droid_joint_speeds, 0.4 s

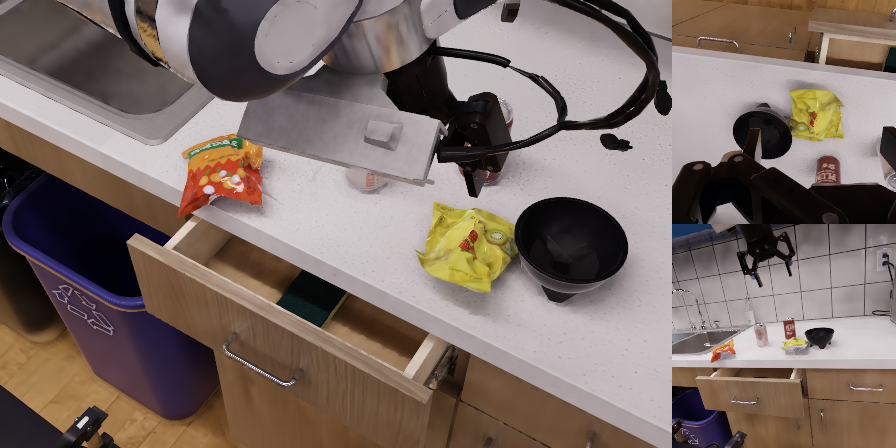R joints -6 -25 -13 -144 -13 136 -20, 450 -168 464, 26 -15 -95, -12 97 -19, 87. Camera 17 -383 953, 54 38 -75, 57 -82 0

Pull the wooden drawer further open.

[0.06, 0.16, 0.01, -0.14, 0.07, 0.27, 0.11, 0.00]
